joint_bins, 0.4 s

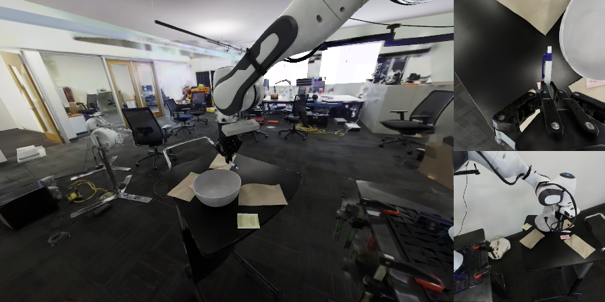R joints 5 40 -15 -94 12 134 19, 685 -89 81, 0 0 -100, 57 82 0, 10. Camera 415 450 401, 42 -81 -42, -90 -44 -5

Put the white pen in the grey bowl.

145 113 129 120 121 121 150 0
